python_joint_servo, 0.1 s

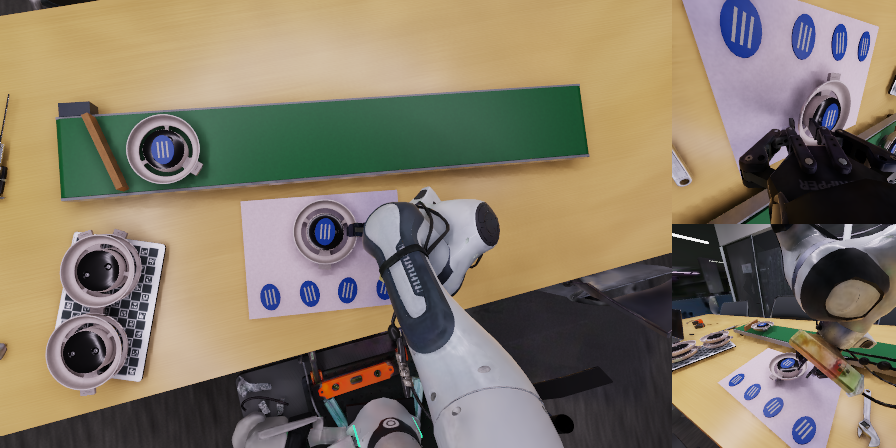R joints 20 9 -25 -138 48 136 -39, 482 39 38, 3 45 -89, 7 89 46, 32. Camera 459 171 893, 5 -10 -99, -8 -99 9
arm.servo_j([0.348, 0.161, -0.430, -2.408, 0.831, 2.372, -0.683])
arm.gripper.move(0.032)

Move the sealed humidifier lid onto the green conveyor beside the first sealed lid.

arm.gripper.move(0.000)
